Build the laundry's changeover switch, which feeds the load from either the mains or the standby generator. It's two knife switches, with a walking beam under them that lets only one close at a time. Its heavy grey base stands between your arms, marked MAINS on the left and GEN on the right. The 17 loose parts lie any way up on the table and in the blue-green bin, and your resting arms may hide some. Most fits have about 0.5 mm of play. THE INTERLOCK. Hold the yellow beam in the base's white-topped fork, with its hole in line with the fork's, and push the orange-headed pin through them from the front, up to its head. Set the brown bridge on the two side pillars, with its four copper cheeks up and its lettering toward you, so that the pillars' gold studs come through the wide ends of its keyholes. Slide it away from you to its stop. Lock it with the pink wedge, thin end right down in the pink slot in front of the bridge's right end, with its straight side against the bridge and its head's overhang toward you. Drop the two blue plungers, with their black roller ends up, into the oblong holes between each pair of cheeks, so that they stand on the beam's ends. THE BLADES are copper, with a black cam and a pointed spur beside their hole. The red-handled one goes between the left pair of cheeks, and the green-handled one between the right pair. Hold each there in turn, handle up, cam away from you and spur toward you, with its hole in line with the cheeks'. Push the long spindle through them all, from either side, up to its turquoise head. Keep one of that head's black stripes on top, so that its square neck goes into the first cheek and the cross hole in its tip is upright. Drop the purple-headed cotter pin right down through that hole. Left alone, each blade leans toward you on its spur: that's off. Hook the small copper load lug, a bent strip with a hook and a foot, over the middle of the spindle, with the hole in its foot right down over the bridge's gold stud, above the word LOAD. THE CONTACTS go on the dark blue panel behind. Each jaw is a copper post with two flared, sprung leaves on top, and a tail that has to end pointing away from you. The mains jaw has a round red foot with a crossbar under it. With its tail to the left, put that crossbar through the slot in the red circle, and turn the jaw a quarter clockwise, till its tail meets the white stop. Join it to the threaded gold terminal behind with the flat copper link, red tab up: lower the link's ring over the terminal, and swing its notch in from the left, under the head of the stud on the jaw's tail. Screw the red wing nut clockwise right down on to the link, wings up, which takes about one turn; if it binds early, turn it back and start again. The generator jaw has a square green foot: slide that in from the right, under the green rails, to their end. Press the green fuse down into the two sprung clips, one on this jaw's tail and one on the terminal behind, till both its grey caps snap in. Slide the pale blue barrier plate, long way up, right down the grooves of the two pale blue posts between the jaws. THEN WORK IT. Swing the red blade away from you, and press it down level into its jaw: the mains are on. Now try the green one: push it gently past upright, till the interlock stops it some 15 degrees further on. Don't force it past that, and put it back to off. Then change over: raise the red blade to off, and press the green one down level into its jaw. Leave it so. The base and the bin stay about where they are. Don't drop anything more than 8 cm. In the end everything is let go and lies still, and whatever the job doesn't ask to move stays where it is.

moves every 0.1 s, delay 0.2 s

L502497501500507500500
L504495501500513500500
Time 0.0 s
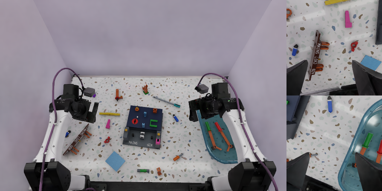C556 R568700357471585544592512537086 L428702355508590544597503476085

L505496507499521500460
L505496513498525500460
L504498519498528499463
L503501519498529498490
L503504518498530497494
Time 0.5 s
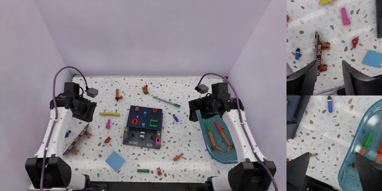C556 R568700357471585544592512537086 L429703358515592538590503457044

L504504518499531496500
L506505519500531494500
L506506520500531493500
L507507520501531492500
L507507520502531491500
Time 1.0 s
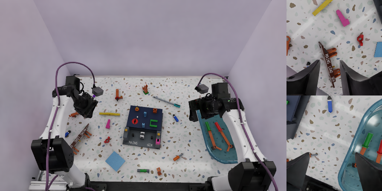C556 R568700357471585544592512537086 L429708365528593525571498430038

L508509518503531489500
L509509518504530488500
L509510519505530487500
L510510519506529486500
L511511519507528484500
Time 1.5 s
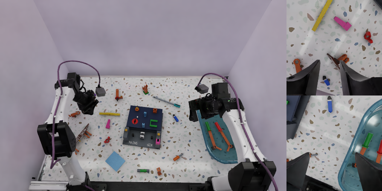C556 R568700357471585544592512537086 L429715373542590513544493410038

L511511518508528483500
L511512518509527482500
L512512519510526481500
L511518518510522482500
L510521516509518484500
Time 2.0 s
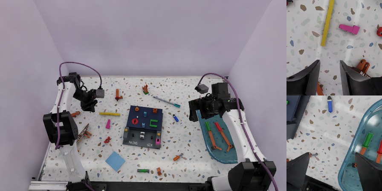C556 R568700357471585544592512537086 L430723381557582504512496401038

L508517511508513487500
L508513508505509489500
L507509506504505491500
L507508505502502493500
L507509503501501494500
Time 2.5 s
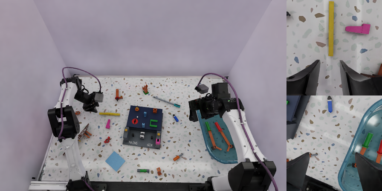C556 R568700357471585544592512537086 L432733385565576498495501400038

L506507502501500494500
L507508499499500494500
L508509497498500494500
L508509497497499494500
L509510496497499494500
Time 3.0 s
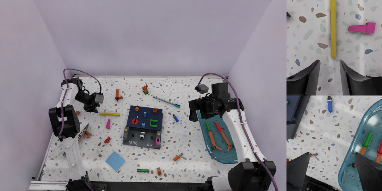C556 R568700357471585544592512537086 L432736386565576498494503400038

L509510496497499494500
L509507496497499494500
L508504497498499494500
L508502498498499494500
L508501497498499494500
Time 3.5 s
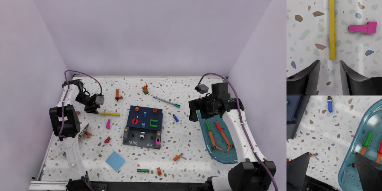C556 R568700357471585544592512537086 L432739386566575497494502400038

L509500497498499494500
L508500497498499494500
L507500497498499495500
L505500498498500496500
L503500498498500498500
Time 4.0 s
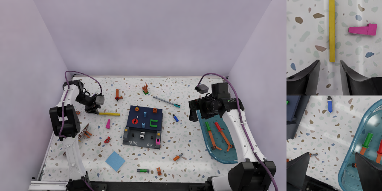C556 R568700357471585544592512537086 L433739386568573498495502400038

L502499498
L500497499
L499496500
L499496501
L499496502
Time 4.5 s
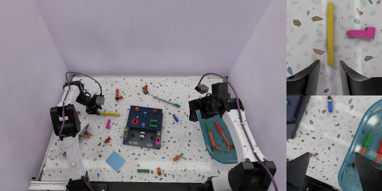C556 R568700357471585544592512537086 L434740384570571496495499400038

L499496503
L499497503
L499498502
hold
hold
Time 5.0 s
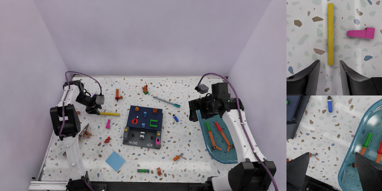C556 R568700357471585544592512537086 L434739385570571496495499400038

L505505500
L510510499
L512513498502500500500
L514513498
L512508501
L509501506504498501500
L508499505503498501500
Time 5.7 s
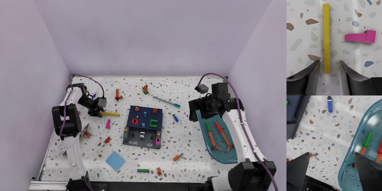C556 R568700357471585544592512537086 L437745383570571494493498400038

L508498504503498500500
L507497503502498500500
L507499501
L508501501
L507500501
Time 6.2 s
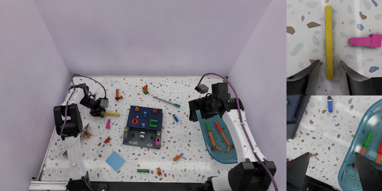C556 R568700357471585544592512537086 L439747384570572495494500400038

L506500500
L505500500
L504500500
L504500499
L504500499
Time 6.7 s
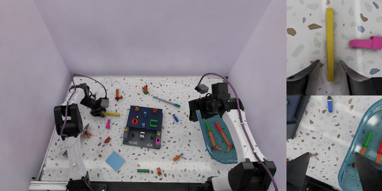C556 R568700357471585544592512537086 L440747384570571496494500400038

L504500500
L503500500
hold
hold
hold
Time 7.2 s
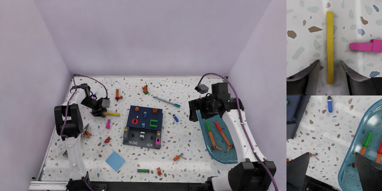C556 R568700357471585544592512537086 L441747384570571497495501400038

L498500500500500501462
L498500500500500501462
L498500500501500501474
L498500500501500501489
L498500500501500501489
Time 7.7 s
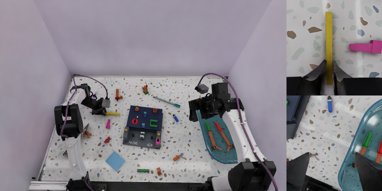C556 R568700357471585544592512537086 L441747384570571497495500400011

L498500501500500501489
hold
hold
hold
hold
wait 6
